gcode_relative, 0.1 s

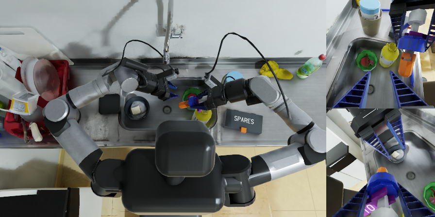R 323 -107 332, 0 85 -52, 87 -26 -43, 56. L 379 -34 319, 6 -77 -64, -98 -17 11, 41. Camera -18 29 1218, 33 0 -94, -1 -100 0

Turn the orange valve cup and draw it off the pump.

T1 G91 G1 X0.0 Y0.0 Z0.0 A0.0 B0.0 C0.0 S15.4
T2 G91 G1 X0.0 Y0.0 Z0.0 A0.0 B0.0 C0.0 S41.8
